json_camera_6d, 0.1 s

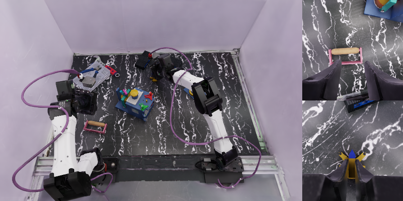R 19 -163 1154, -50 -22 83, 76 -57 31, 10. L -277 29 861, 18 -15 97, 97 21 -14, 36. Camera 962, -1 -50 -87
{"right": {"position": [0.019, -0.163, 1.154], "rotation": [-0.405, -0.792, -0.456, 0.762, -0.568, 0.310], "gripper": 0.010}, "left": {"position": [-0.277, 0.029, 0.861], "rotation": [0.184, -0.965, -0.185, 0.967, 0.211, -0.142], "gripper": 0.036}}

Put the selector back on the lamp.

{"right": {"position": [0.022, -0.175, 1.131], "rotation": [-0.405, -0.792, -0.457, 0.762, -0.568, 0.310], "gripper": 0.000}, "left": {"position": [-0.277, 0.029, 0.861], "rotation": [0.184, -0.965, -0.185, 0.967, 0.212, -0.142], "gripper": 0.036}}
